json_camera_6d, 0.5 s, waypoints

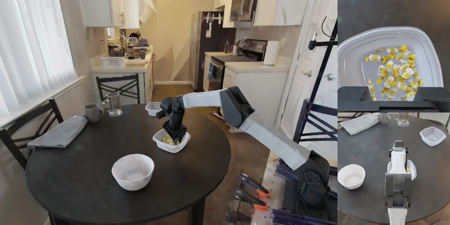R 48 155 937, -13 72 68, 75 -38 54, 25. Camera 560, 0 -91 -41
{"arm": {"position": [0.048, 0.155, 0.937], "rotation": [-0.650, -0.582, 0.488, 0.749, -0.379, 0.544], "gripper": 0.025}}

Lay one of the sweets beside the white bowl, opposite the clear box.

{"arm": {"position": [0.048, 0.172, 0.947], "rotation": [-0.653, -0.574, 0.493, 0.747, -0.384, 0.542], "gripper": 0.025}}
